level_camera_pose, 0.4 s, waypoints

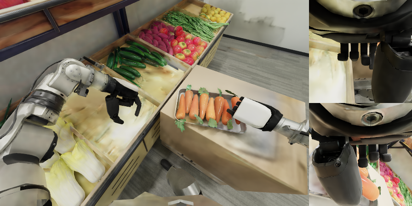R 343 444 261, 10 80 59, -95 -11 30, 25, tips -28 87 181, -24 127 190, -32 92 126, -46 99 117, -68 102 119. L -108 371 205, 36 64 -68, -73 -27 -63, 52, tips -65 -74 180, -68 -142 188, -57 -90 120, -70 -97 107, -91 -102 104. Camera 830, -3 81 58, 100 4 0
R586611315510580559405489530025t500500500i500500500m500500500r500500500l500500500 L473593301536564432427473437052t500500500i500500500m500500500r500500500l500500500

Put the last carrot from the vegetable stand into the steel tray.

R587611315510581558405491530047t500498501i499506503 L473593301536564432427474437058i500501500
